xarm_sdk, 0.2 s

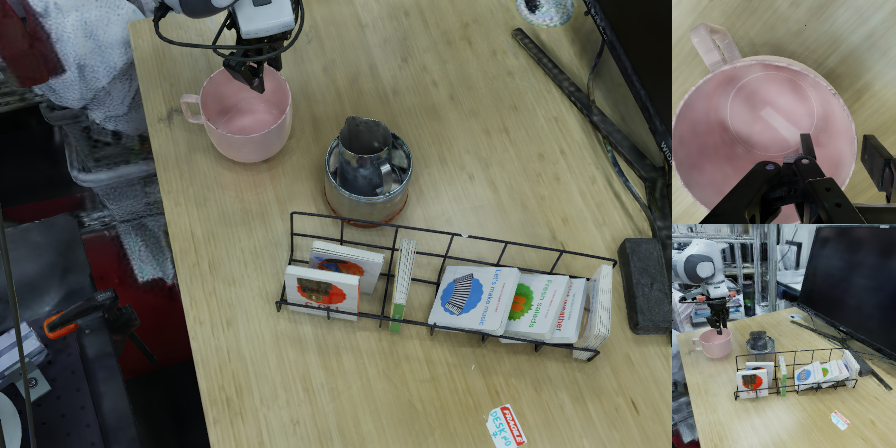R 499 326 86, 0 0 -100, 80 60 0, 41. Camera 329 -344 957, 17 42 -89, 92 -38 0
arm.set_servo_cartesian([498.9, 326.1, 86.1, 179.9, -0.1, 126.9])
arm.set_gripper_position(391)

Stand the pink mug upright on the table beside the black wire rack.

arm.set_servo_cartesian([505.1, 330.2, 76.8, 180.3, 0.0, 126.9])
arm.set_gripper_position(10)
